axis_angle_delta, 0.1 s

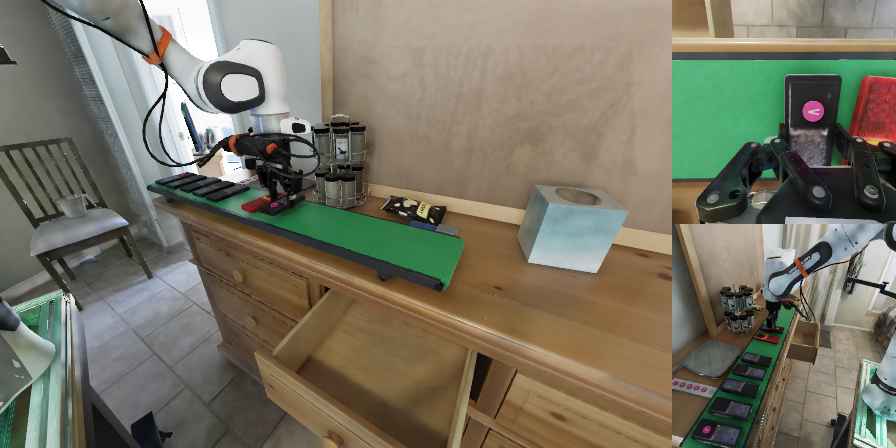R 572 -46 67, 0 0 -100, -24 97 0, 53. Camera 250 -611 335, 59 66 -47, 73 -68 -4

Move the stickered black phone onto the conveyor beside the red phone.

position: 0.1 0.1 -0.7; rotation: 0.05 0.35 0.94 0.4; gripper: 1.3
